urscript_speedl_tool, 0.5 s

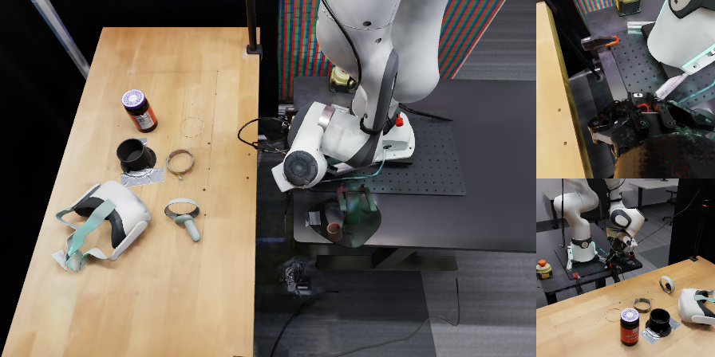R 130 867 486, 21 84 50, 92 1 -39, 39. Camera 904, -1 89 45, 100 1 0

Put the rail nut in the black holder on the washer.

speedl(in_tool([0.000, 0.001, 0.022, 0.00, 0.00, 0.00]), a=5)
rq_move(143)
